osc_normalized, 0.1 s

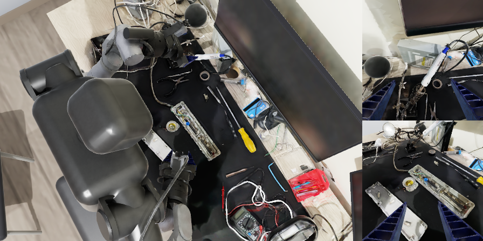R 207 -95 124, 53 69 -50, 79 -62 -1, 58. L 437 212 212, 80 -14 -58, -15 -99 4, 103. Camera 92 -287 1471, 13 21 -97, 85 -52 0

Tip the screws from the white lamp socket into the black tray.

[0.003, -0.088, 0.017, -0.011, 0.006, -0.030, -0.14, 0.000, 0.000, 0.000, 0.000, 0.000, 0.000, -1.00]
